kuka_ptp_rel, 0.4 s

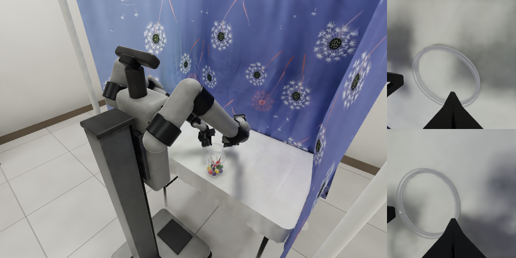R joints -38 20 -45 -67 34 57 -32, 491 -69 40, 1 45 -89, 62 -71 -35, 0. L joints -52 26 -85 -84 -35 5 -37, 442 1 48, 25 -27 -93, -51 78 -36, 0. Camera -353 -539 814, 63 54 -56, 65 -76 0

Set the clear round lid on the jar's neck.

R: PTP_REL {A1 -0.11, A2 -0.59, A3 0.17, A4 0.97, A5 -0.73, A6 -0.41, A7 -0.60}
L: PTP_REL {A1 0.01, A2 0.61, A3 -0.25, A4 -0.20, A5 -0.09, A6 -0.21, A7 0.53}
